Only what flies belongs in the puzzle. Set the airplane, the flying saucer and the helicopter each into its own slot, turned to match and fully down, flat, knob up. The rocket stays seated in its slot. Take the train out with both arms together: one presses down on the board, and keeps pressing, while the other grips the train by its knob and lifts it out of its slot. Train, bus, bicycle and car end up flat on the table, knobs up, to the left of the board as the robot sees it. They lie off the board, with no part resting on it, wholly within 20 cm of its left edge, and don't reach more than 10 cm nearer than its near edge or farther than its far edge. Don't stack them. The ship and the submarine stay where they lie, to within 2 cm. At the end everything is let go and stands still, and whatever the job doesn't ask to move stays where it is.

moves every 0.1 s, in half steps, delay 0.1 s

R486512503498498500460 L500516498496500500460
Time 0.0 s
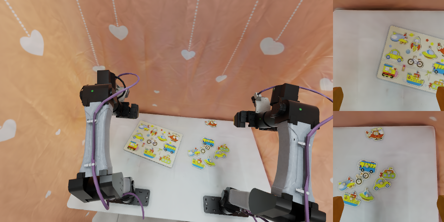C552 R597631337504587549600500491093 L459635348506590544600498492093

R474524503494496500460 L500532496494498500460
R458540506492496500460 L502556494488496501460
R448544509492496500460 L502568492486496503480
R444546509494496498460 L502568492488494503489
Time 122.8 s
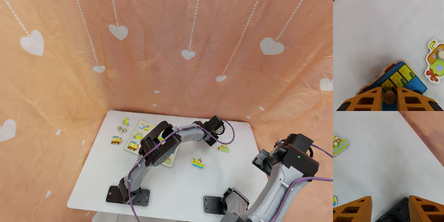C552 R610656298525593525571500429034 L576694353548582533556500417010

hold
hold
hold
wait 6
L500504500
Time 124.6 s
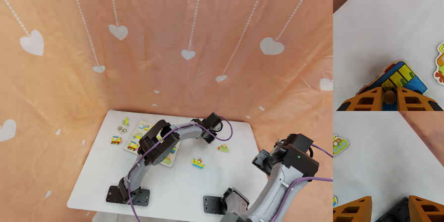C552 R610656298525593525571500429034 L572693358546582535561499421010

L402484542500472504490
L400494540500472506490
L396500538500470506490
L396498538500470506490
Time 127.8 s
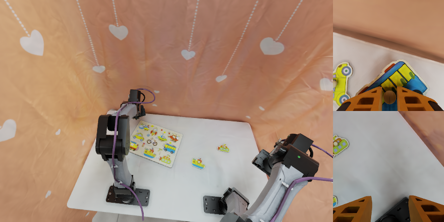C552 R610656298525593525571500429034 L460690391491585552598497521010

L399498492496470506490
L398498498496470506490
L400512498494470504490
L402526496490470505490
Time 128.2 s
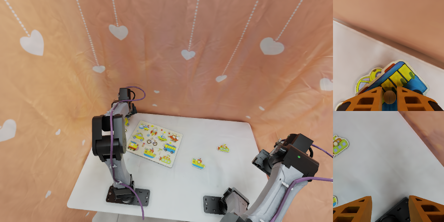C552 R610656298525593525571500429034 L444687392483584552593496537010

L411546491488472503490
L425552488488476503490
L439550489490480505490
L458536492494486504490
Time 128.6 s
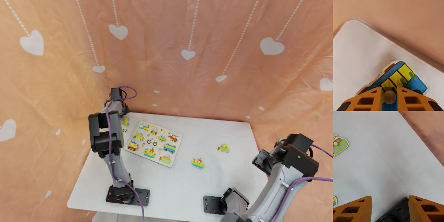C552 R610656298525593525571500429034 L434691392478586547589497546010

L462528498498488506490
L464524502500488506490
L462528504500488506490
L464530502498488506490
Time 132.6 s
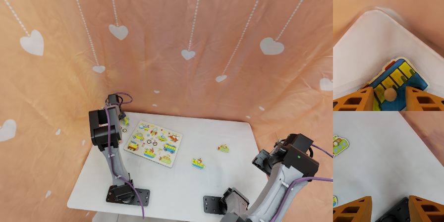C552 R610656298525593525571500429034 L424705392471586543583500556031

L502464498
L502436498
L502410498
L502384498
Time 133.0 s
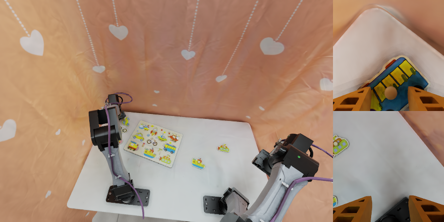C552 R610656298525593525571500429034 L425704391472587540583501556033

L502360500506500502500
L504378492508500502500
L507408484
L511440475
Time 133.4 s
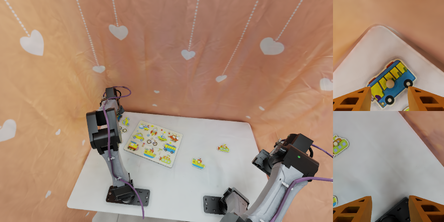C552 R610656298525593525571500429034 L424692392471586542583500556033

L511456475
L511460473
L512458471
L511458475
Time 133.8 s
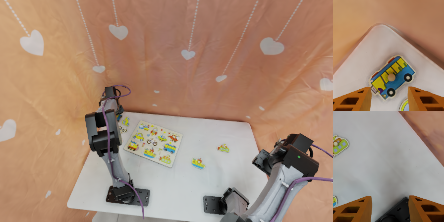C552 R610656298525593525571500429034 L425690390472586542583500556033

L509460481
L507464486
L507466486
L507466488
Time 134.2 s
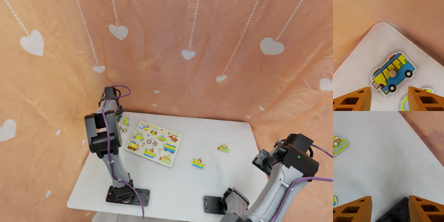C552 R610656298525593525571500429034 L425689389472586542583500556033

L507466488
L506468492
L506482494
L504496496
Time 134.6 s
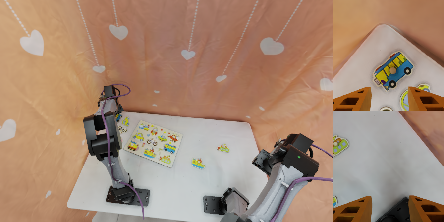C552 R610656298525593525571500429034 L426684388471585543583500556033

L504506498
L502504500
L502504502
hold
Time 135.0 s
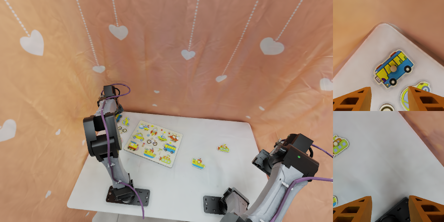C552 R610656298525593525571500429034 L426684387471586543583500556033

hold
hold
hold
hold
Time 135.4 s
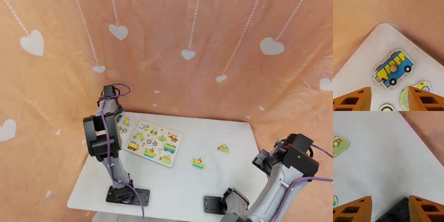C552 R610656298525593525571500429034 L426684387471586543583500556033

hold
hold
hold
hold
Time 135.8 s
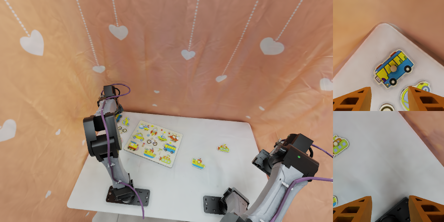C552 R610656298525593525571500429034 L426684387471586543583500556033

hold
hold
hold
hold
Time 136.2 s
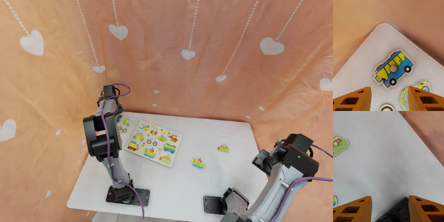C552 R610656298525593525571500429034 L426684387471586543583500556033

done
